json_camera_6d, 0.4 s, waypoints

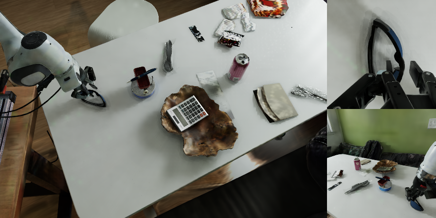R -293 -74 996, 22 36 91, 36 -90 27, 33. Camera 897, 0 -45 -89
{"arm": {"position": [-0.293, -0.074, 0.996], "rotation": [-0.909, -0.265, 0.323, 0.356, -0.896, 0.266], "gripper": 0.033}}

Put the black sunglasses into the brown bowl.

{"arm": {"position": [-0.287, -0.071, 1.000], "rotation": [-0.910, -0.260, 0.324, 0.352, -0.896, 0.271], "gripper": 0.032}}
